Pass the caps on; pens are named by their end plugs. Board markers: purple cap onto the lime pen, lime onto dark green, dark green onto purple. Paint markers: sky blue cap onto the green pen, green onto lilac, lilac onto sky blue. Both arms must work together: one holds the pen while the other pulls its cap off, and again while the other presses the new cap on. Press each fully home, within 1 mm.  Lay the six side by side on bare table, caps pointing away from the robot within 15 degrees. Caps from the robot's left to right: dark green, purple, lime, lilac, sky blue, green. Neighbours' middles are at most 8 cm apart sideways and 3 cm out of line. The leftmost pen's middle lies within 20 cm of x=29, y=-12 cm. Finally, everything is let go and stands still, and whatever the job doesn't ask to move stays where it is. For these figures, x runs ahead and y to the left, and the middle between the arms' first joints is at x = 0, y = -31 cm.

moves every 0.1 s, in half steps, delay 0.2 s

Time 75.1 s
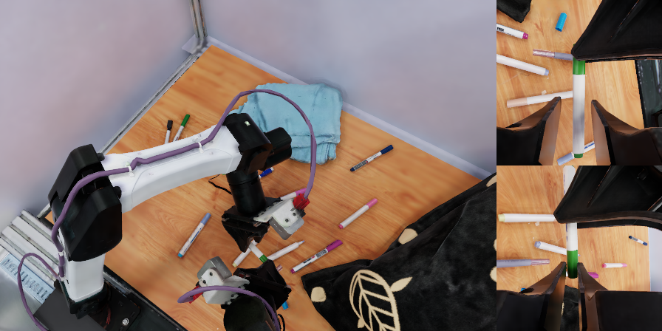C564 R507661275486555582554435553011 L502663280526568431432463437036

L490490495
L490490495
L489490493
L489490493
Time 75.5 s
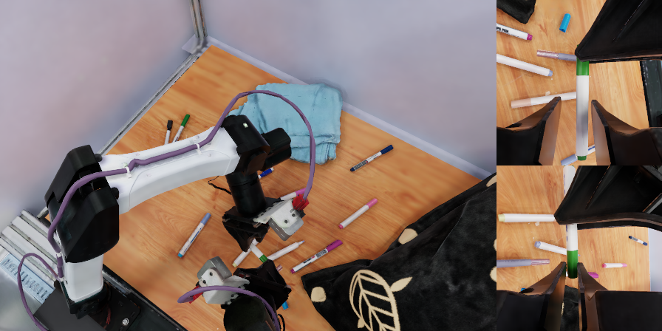C564 R507661275486555582554435553011 L503663280528568432431465437036

L489490493
L492490495
L496494498
hold
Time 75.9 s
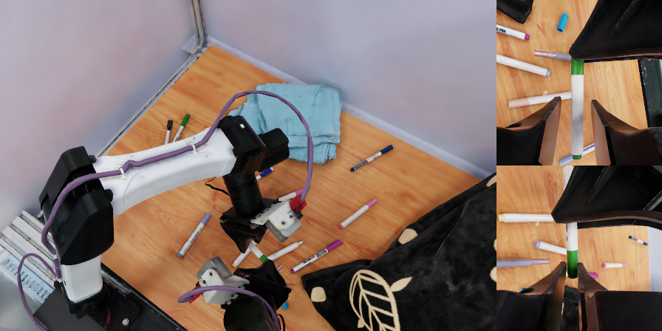C564 R507661275486555582554435553011 L502662280528568432431466436036

L498504501
L498504501
L500504500
L500504500
L500504500
L500504500
L500504500
hold
L500504500
L500504500498500501465
L500504500498500501465
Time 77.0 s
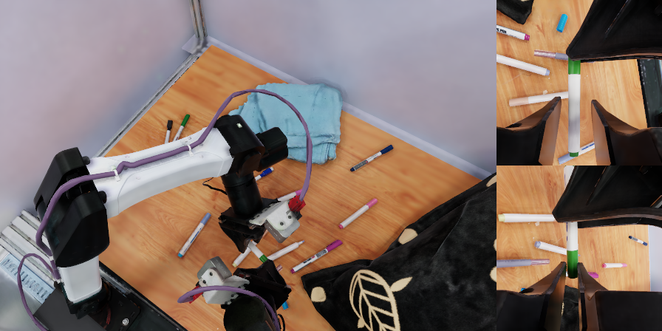C564 R507661275486555582554435553011 L501662280529568433431467436036

L500504500498500501476
L499504498498500501489
L499502498498500501489
L499502498498500501489
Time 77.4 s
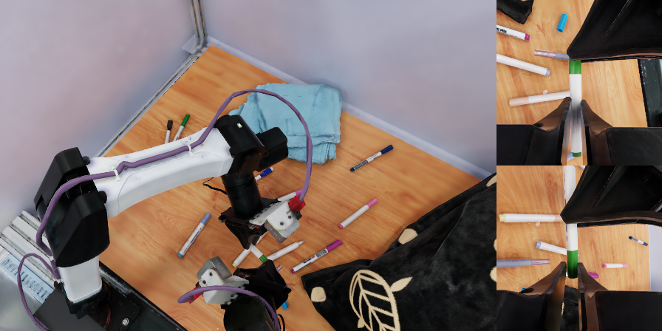C564 R507661275486555582554435553011 L501662280529569433431467436012

R502500496 L497502502
R506498494 L493502504
R511498488 L488502510
R516498485 L485500517
R521496477 L478498521
R527496471 L473498529
R539496461 L470498535
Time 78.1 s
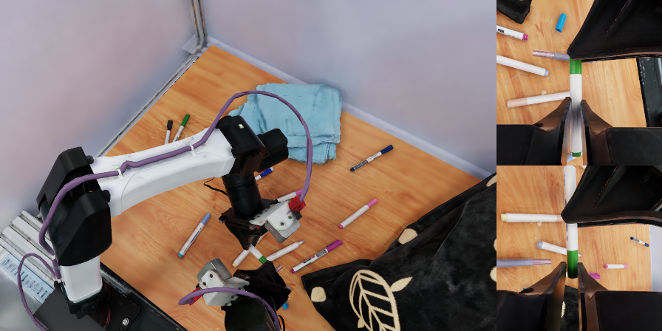C564 R507662274485555582554435554011 L501662279528568432431465437012

R552502451498504497491 L466502543506498501490
R562518437488508503491 L468504544510500501490
R570536427477510508491 L470510550515500502490
R577566409455512522491 L468518558520500506490
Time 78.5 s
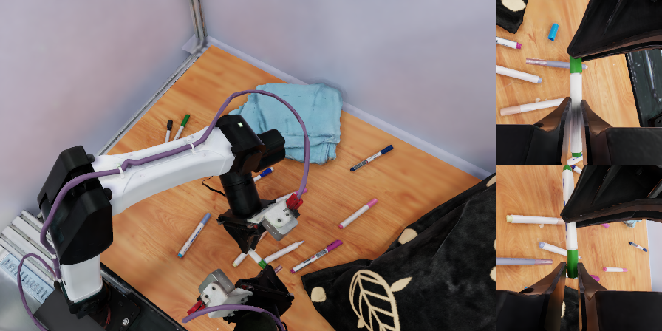C564 R507659271478551583554435554011 L501660277530561427430462440012

R571590396438510537491 L469518555521498508490
R538590395434502556491 L483506525511502502490
R515592389431496567491 L492500510507504500490
R500590391435492565491 L495498508505504497490
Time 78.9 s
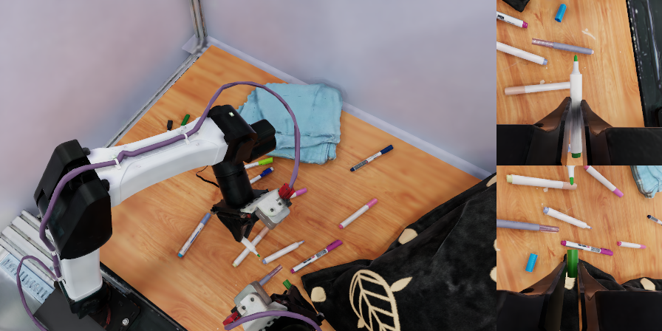C564 R520665262479560577564449557011 L497662284529567431432464436012

R489582396441490563491 L498496504
R476576421456488549491 L502494503
R470574441469488536491 L503494501
R468568461480488524491 L503494501
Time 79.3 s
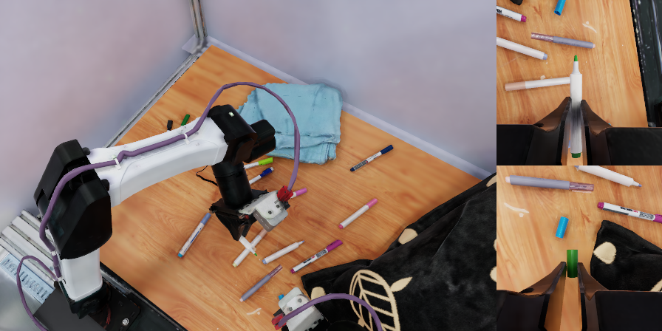C564 R526677250464571561576484564011 L496663284527568432431465437012

R473560477490492518491 L502494499
R480538491499494513491 L502494499
R484522501502496511491 L502494499
R486510504504498510491 L502494499
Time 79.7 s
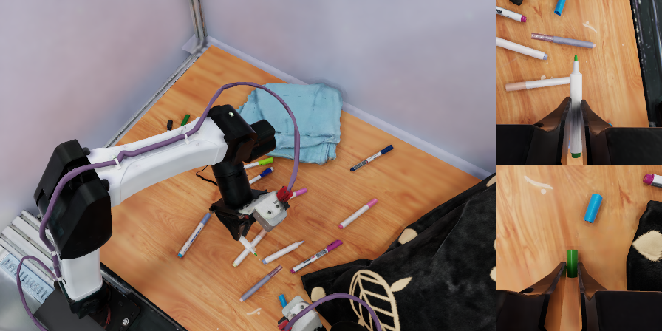C564 R524688243455574550574500567011 L496663284527568432430466437012

R487510499500498507491 L502494499
R490510492497498507491 L502494499
R491510489494498506491 L502494499
R493510488494498506491 L502494499
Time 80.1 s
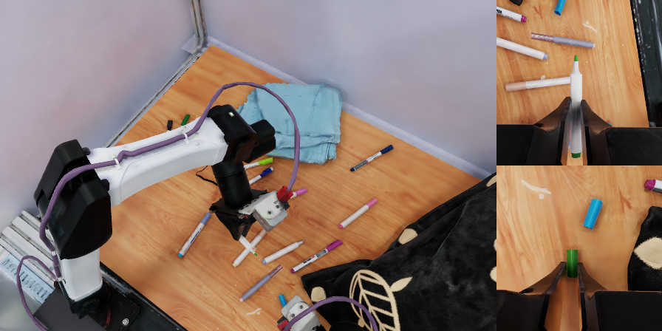C564 R523690245453571553574498568011 L496663284527568432430466437012

R490510485494498506491 L502494499
R492510484494498506491 L502494499
R492510484493498507491 L502496499
R492510484492498505491
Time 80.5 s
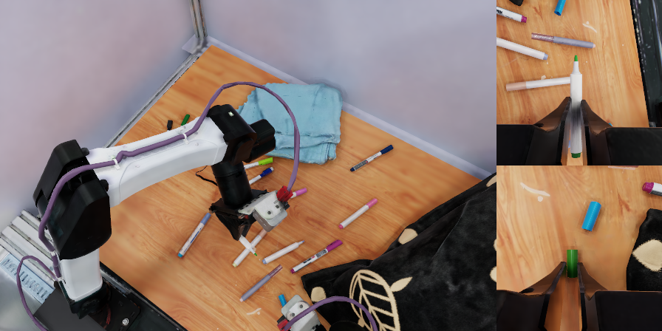C564 R523690246453570553574498568011 L496663284528569433430466437012

R495508484490498504491
R496508486492498503491
R499508487494500502491
R500508488493500500491
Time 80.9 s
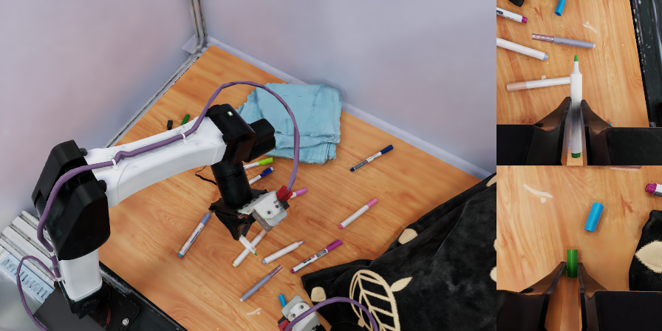C564 R522690245451569553573500568011 L496662284528569433430466437012

R501508490
R504508491
R502508492
R502508492
R502508492
R502508492
R503506493
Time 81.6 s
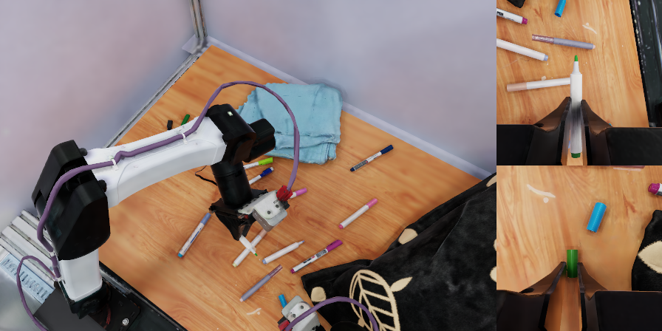C564 R522690245450569552573501568011 L497662284528568433430466437012

R503506493
R503506493
R503506493
R503506493
R503506493
R501506494
R501506494
R501506494
R501506494
R501504494499500498515
R501506494499500498515
R501504494499500498513
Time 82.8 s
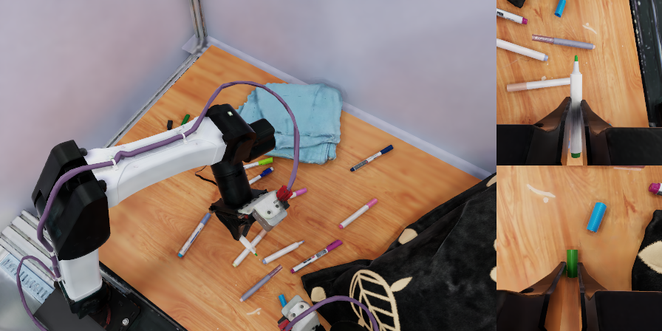C564 R522690245451570552573501568011 L497662284528568433430466437012

R506502506
R507500507505502497500
R507500507505502497500
R507500507505502497500
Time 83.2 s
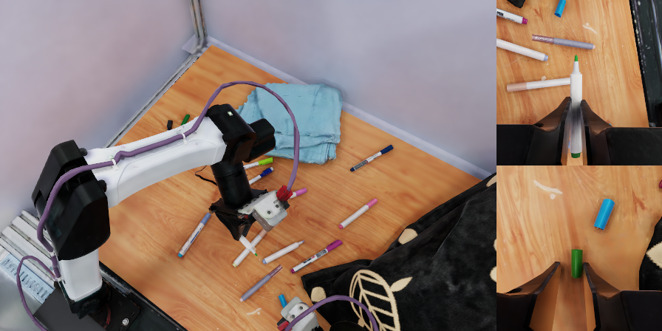C564 R521690243449570549572504569024 L497662284528568433430466437012

R506494510507502496500
R506488513510502496500
R506478517515502498500
R507468522519502497500
R506456525522502498500
R505444530525502498500
R500424540526504500507
R494406554527504502507
